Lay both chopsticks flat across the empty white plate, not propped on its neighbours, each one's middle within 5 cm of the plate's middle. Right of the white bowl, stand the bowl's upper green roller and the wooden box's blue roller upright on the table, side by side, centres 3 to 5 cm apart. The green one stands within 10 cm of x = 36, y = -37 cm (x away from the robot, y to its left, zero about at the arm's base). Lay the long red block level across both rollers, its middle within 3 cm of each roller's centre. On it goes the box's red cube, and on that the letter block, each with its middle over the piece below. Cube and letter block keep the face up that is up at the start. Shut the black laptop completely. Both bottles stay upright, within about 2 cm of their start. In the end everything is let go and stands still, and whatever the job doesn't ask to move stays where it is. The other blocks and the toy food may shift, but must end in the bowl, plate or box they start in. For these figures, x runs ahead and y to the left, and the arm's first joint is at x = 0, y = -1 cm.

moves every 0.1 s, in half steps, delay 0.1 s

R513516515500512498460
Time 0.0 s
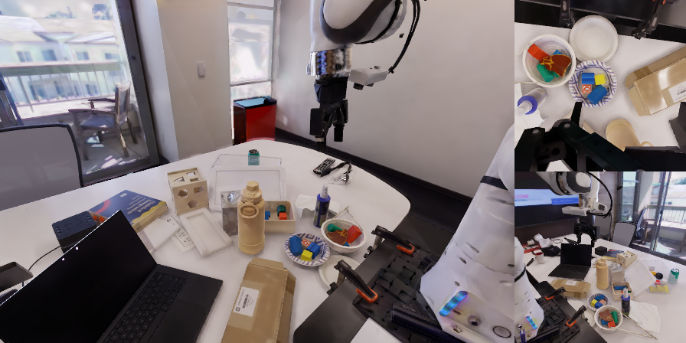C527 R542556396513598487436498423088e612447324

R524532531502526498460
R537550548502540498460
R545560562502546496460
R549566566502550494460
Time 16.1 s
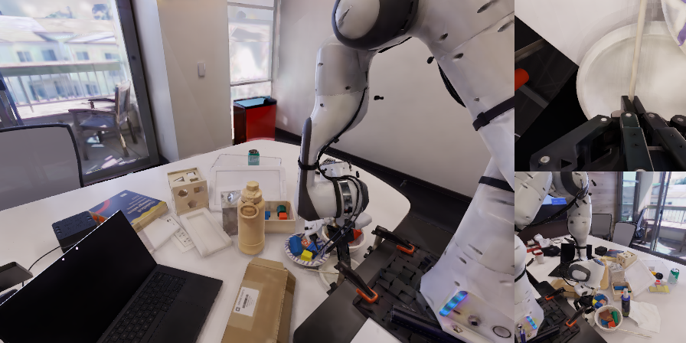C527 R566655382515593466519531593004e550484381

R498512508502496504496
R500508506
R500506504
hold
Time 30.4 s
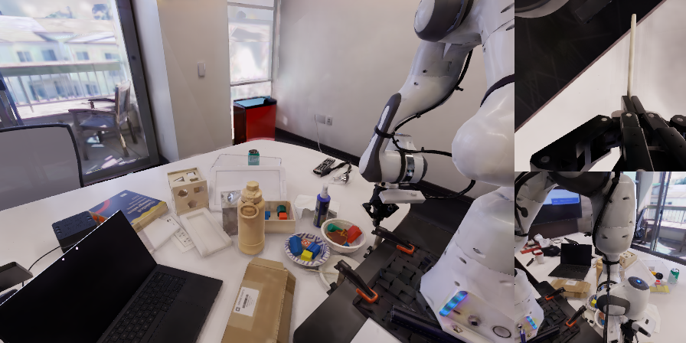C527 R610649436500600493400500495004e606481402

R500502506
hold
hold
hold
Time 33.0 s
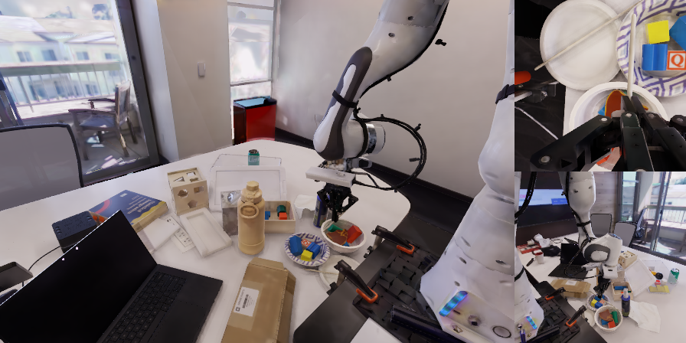C527 R558624409504597477429519568004e579459373

R444496429501546490497
R442502429504550494496
R438508429506550496496
R440516427506552498496
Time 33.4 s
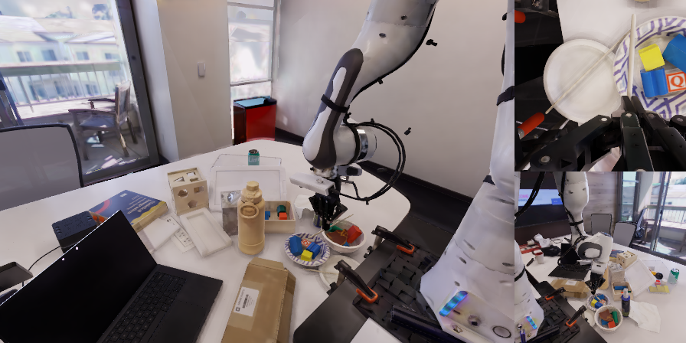C527 R548624400503598478449520583004e573459370

R444524427504552498496
R456534428502554498497
R468542432500554496497
R495554438498554496497
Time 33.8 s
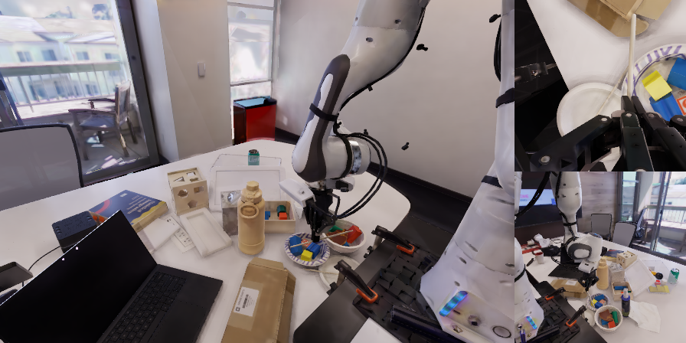C527 R540628390498598480473519595004e568461370

R515562443494552498497
R542566456490544501496
R562566469486538501497
R573564482486530503497
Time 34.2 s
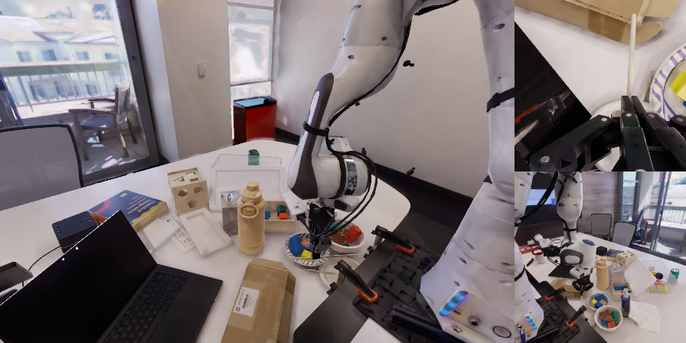C527 R543637383495598479498521598004e567468378

R569556486486524505496
R551542487488516507497
R533538486490512507497
R517534489492508506497
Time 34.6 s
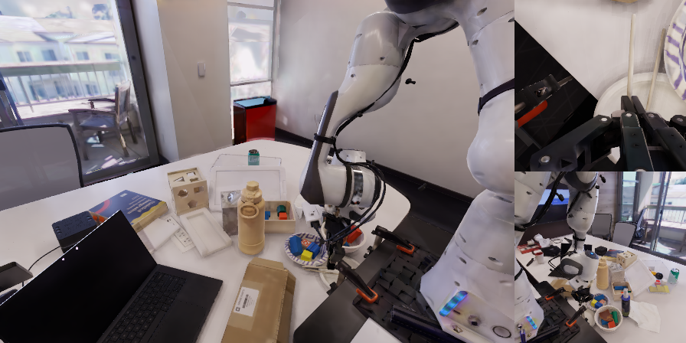C527 R553644382493596474508527596004e574476391

R510532491494506506496
R504528492496504506496
R500524494498502506496
R496522496
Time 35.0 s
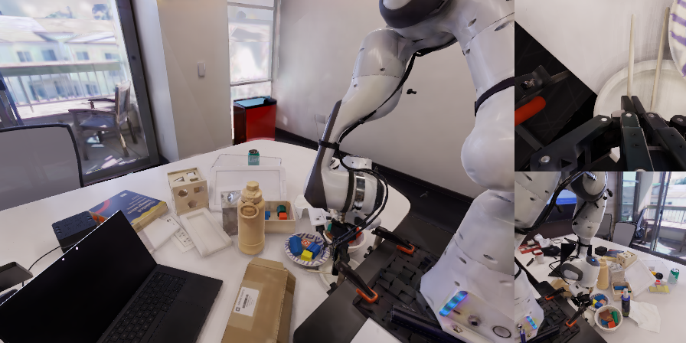C527 R556649381491596472513529595004e579481398

R492520498
R492518498498498506496
R490518499498496506497
R492514498498496504497
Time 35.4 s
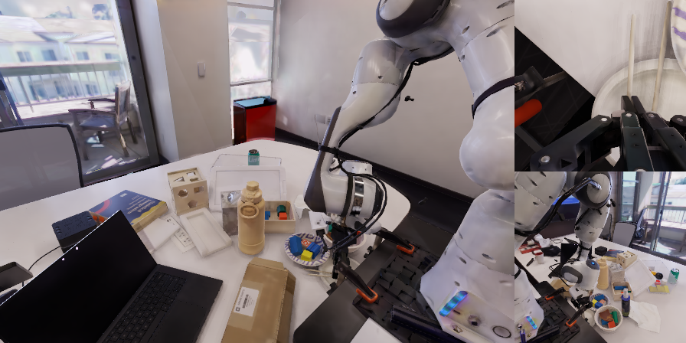C527 R557653380490595472514529595004e580486401

R492508500
R494504500
hold
hold
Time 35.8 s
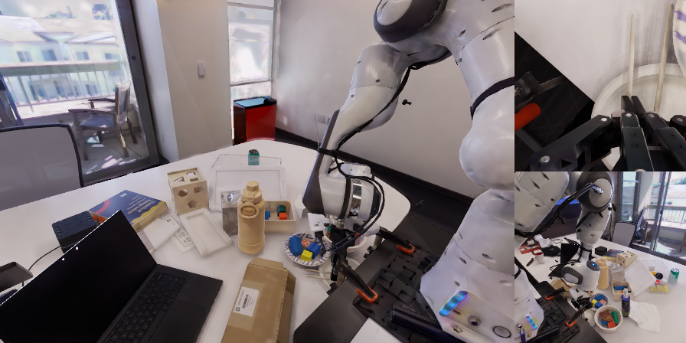C527 R556654380490595471514530594004e580488402

hold
hold
hold
hold
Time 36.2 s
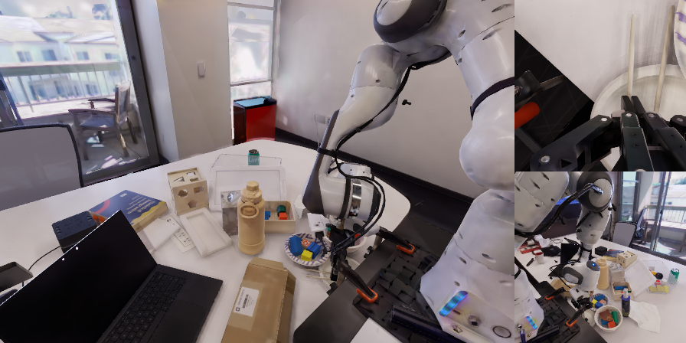C527 R556654380490595471512530595004e580488402

hold
hold
hold
hold
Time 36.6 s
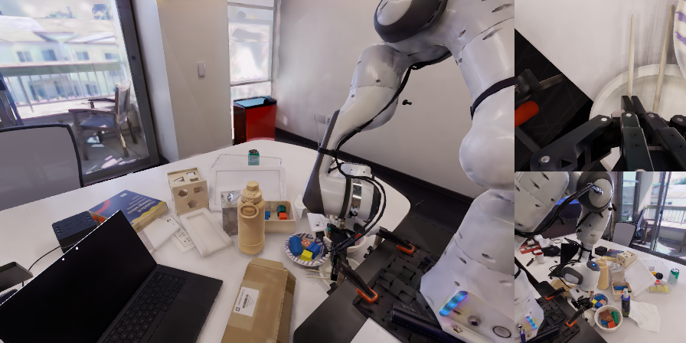C527 R556654380490595471511530595004e580488402

hold
hold
hold
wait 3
R502500500500500500514
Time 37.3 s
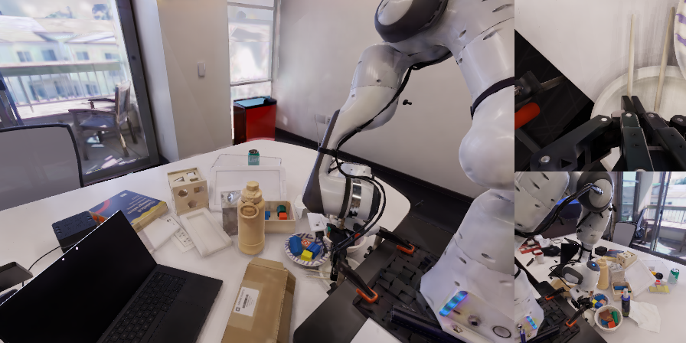C527 R556654380489595471512530595004e581488402

R502500500500500500510
R502500500500500500508
hold
hold
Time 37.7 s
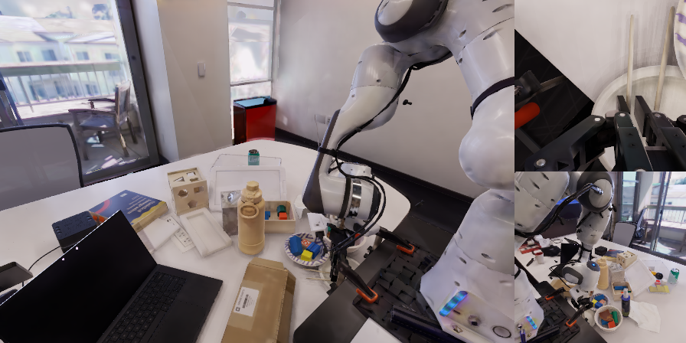C527 R556654380489595471512530595013e581487402

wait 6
R502476508
R503454516502498502500
R498434534506486504508
R492416548510476507508
R487410561514464509506
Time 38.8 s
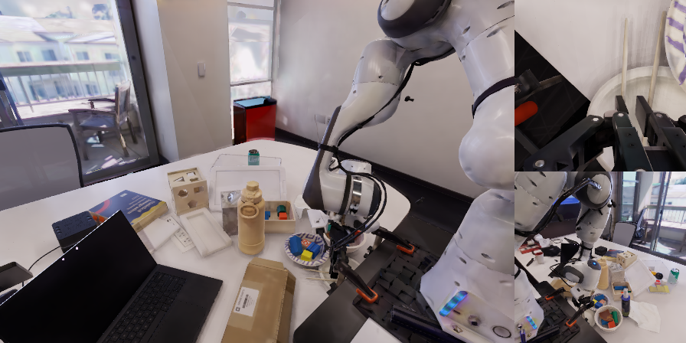C527 R555650384488596473507528596022e581483399

R483412565518456509500
R479424565518452509500
R475434565518450509500
R471446566518448509500
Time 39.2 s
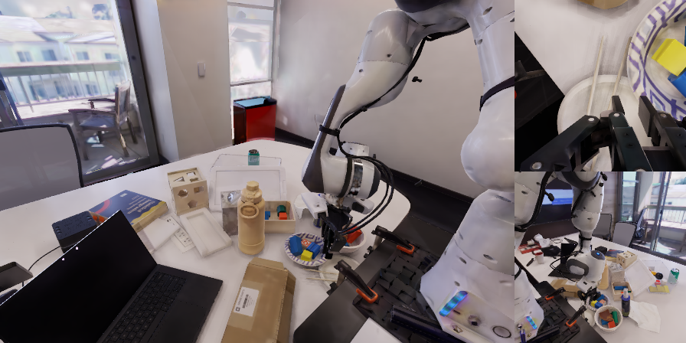C527 R551641394487597479489519597021e580474392

R467456568518448509500
R462466572516448509500
R456472574516448509500
R450478579514448509500
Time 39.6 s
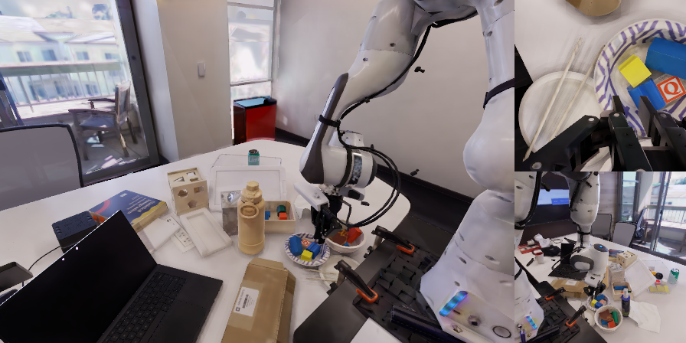C527 R545636405486598487461507592021e579469387

R448482579514448509500
R446484579514448509500
R446488579516448509500
R444494577516448509500
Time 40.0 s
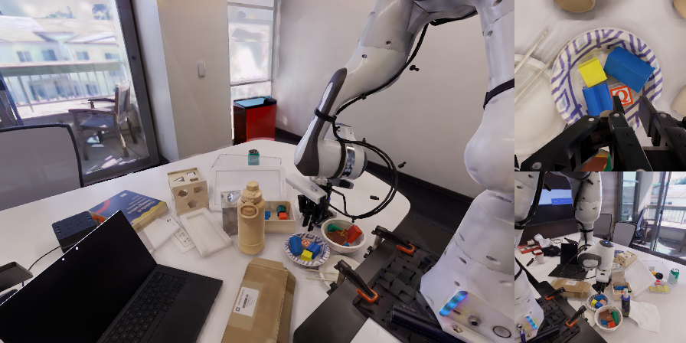C527 R538633417483598492439496579021e579470387

R444500575516448507500
R442506575516448507500
R442510577516448507500
R440512577516448507500
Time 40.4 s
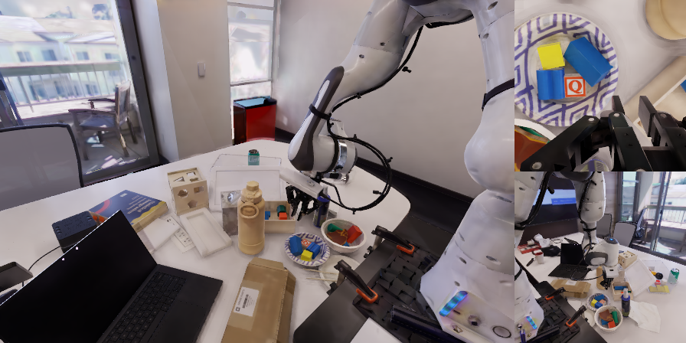C527 R529631427479598497421485560021e578472390

R440514577516448507500
R442520573516448507500
R441524569516448507500
R441532559516448507500
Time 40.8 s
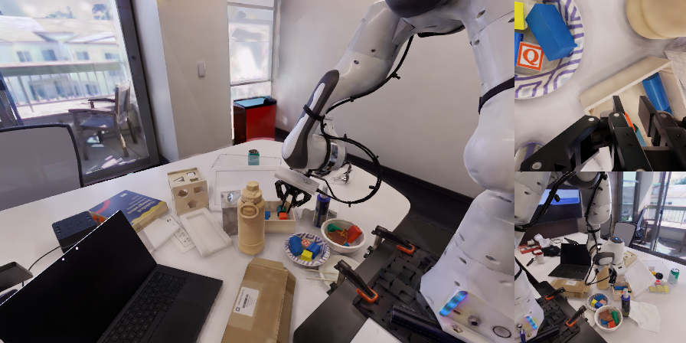C527 R522632438476597501410477536021e578477394

R439540551518450509500
R440550537516454509500
R445554529514462509500
R451552523514468507500
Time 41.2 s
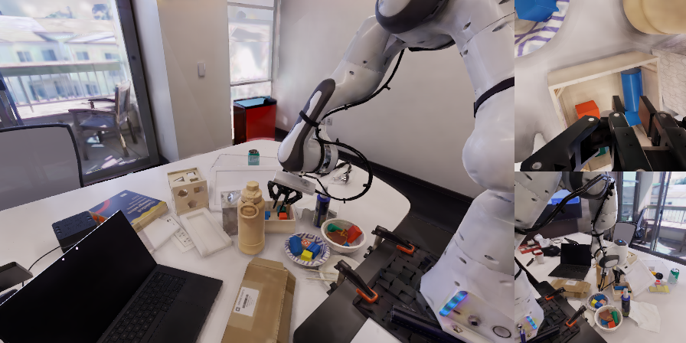C527 R516636443473596502405473515021e578483399

R461540518510478505500
R469534514508486504500
R472528509504490502500
R474526507504494502500
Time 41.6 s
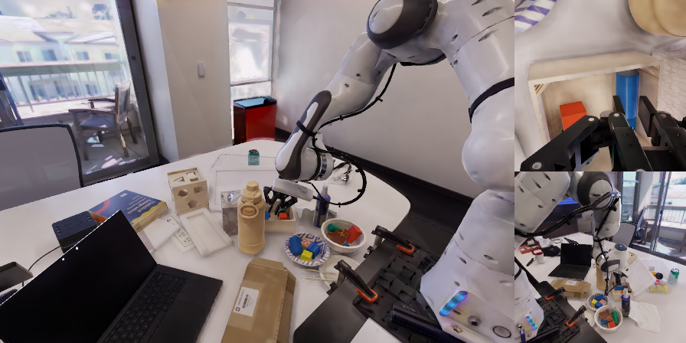C527 R512642445470595503405470505021e577490403

R476524505504494502500
R476524505504494502500
R476524503504494500500
R476524503504496500500
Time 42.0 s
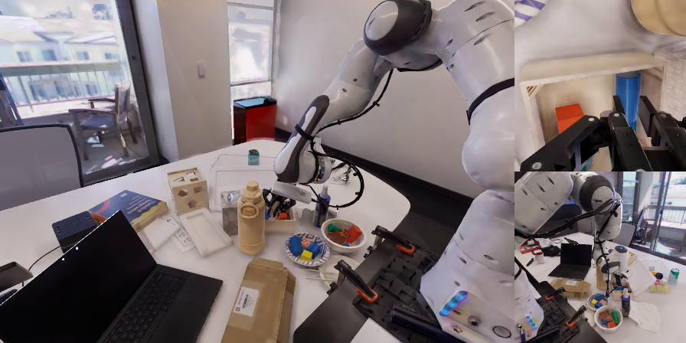C527 R511645446469595503405469504021e577493404

R478520503
R484514505
R488510505
R490508505
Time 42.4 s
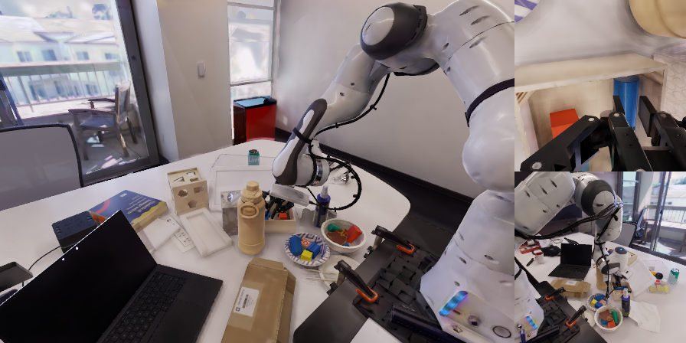C527 R509647446469595502405469503021e576495405

R490506505
R490506505
R492506502
R496504502
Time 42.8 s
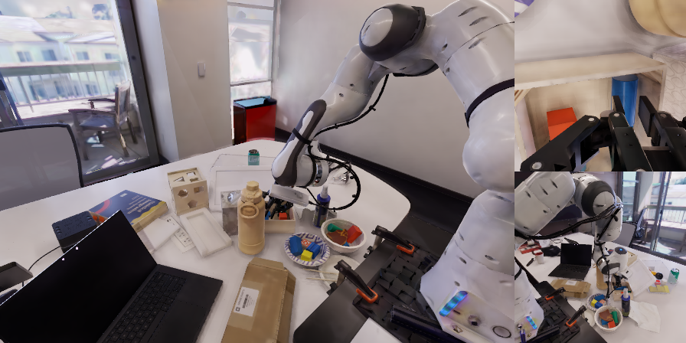C527 R509648446469595503405469501021e575496405

hold
hold
hold
hold
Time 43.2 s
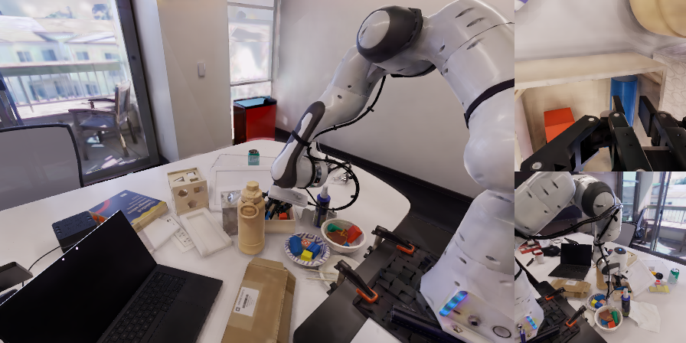C527 R508648446469595504405469501021e574496405

hold
hold
hold
R498514498504488504500
R494530498506478508500
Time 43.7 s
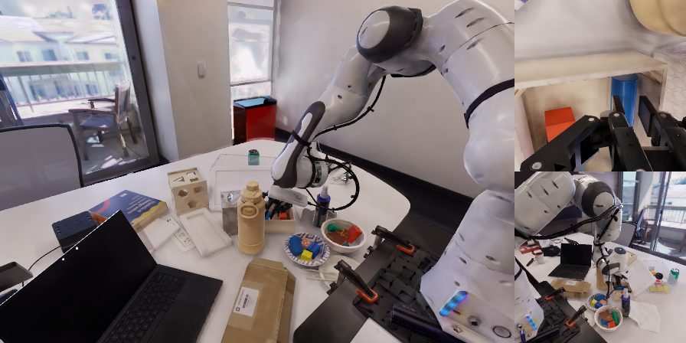C527 R508648446469595504405469501021e575497405

R496536498506480508500
R498536500504486506500
R494524502502492506500
R490510503500494504500
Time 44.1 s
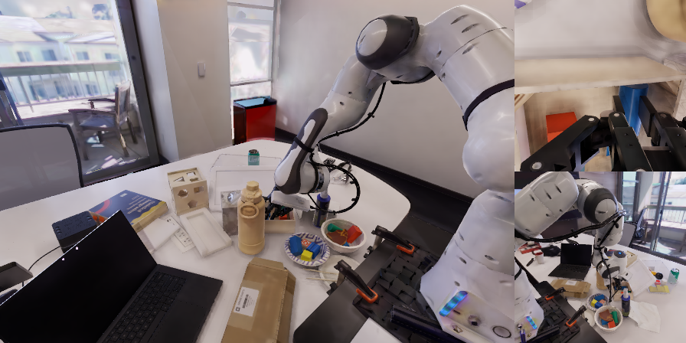C527 R509652446468595505405468493021e576500407

R500510502
R510510499
R520510499
R528510497
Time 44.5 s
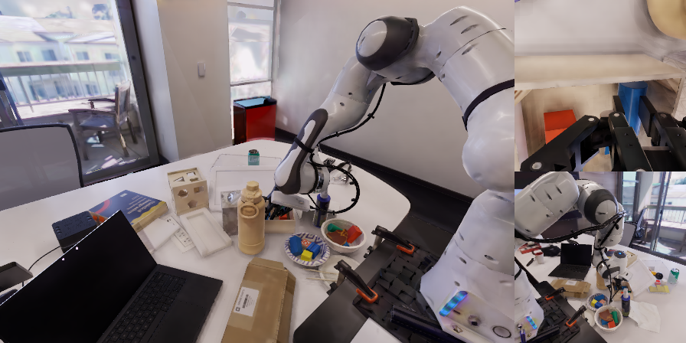C527 R509652447467594505406468493021e577501407

R532510494
R536510490
R533506488
R527502485
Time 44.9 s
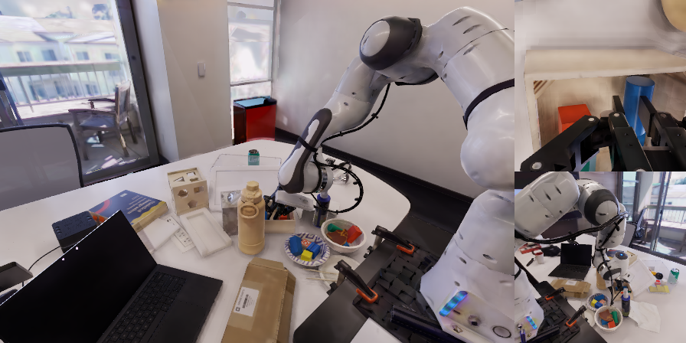C527 R513653448468594505406468493021e579501408

R519484485
R513466485
R503462486508498504511
R499462484514500503511
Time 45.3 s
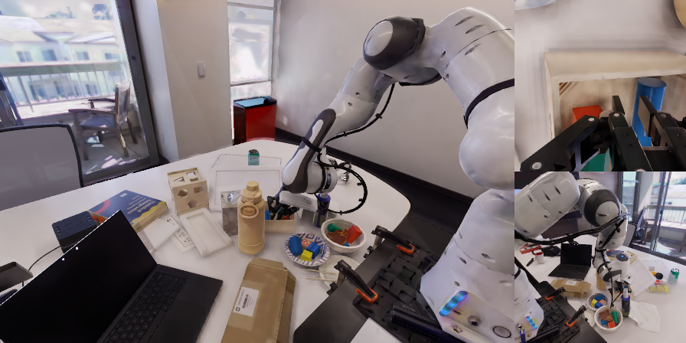C527 R515653448467594505406468494023e581501408

R497466480520502503508
R497472478522504501500
R499478480524508499500
R501478482524510497500
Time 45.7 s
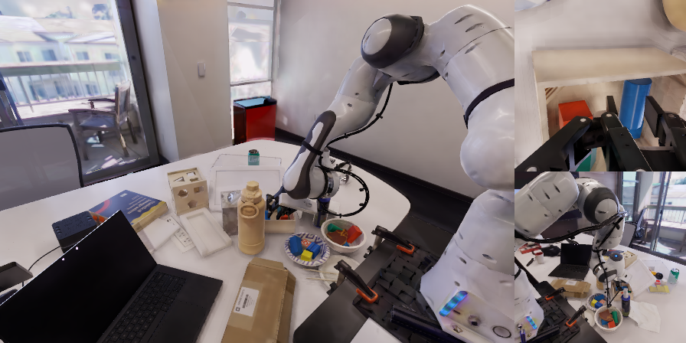C527 R513650447464592516407465491033e577500407

R503480486516508495500
R507484490508506496500
R514486495
R520486501
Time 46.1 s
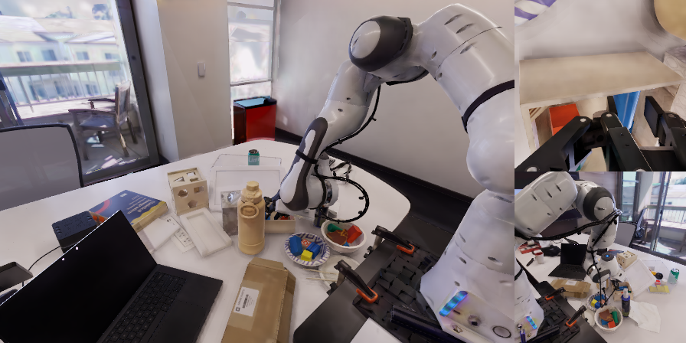C527 R511649445465591523406466491033e571500405

R522486501
R518486499
R514486495
R508490494
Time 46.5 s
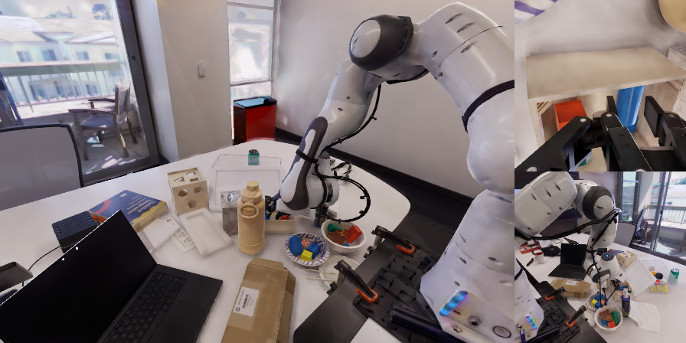C527 R513648446466591524406467493033e571499404

R504494494
R502498496
hold
R496504498
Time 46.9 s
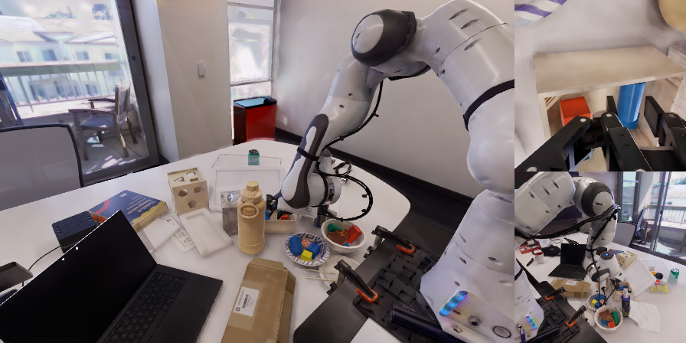C527 R514647445467591524406467493033e571497404

R496504498
R496504500
R496504500
R496504500
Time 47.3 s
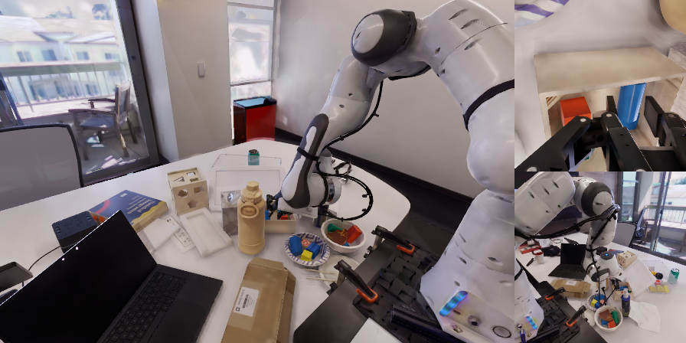C527 R514647445467591524406467492033e571497404

R496504500
R496504500
R498504500
R498504502
R498504502
R498504504
R488512505496498506500
R480522507493498512500
R480522507493498514500
